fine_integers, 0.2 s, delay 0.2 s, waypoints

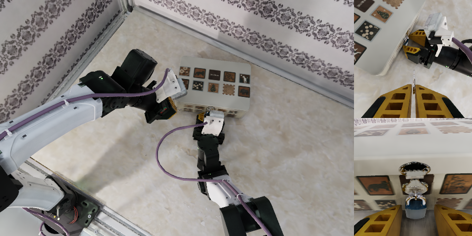R 457 42 21, 89 34 -30, 36 -93 0, 35. L 373 138 146, 35 -57 -74, -67 -70 22, 1. Camera 164 12 752, 30 16 -94, 49 -87 1
45651,4213,2057,-23317,-4304,-17121,3536,37326,13771,14618,24249,-8576,7713,117

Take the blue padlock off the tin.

45874,4400,2094,-23240,-4422,-17078,3611,37314,13775,14623,24237,-8537,7701,0
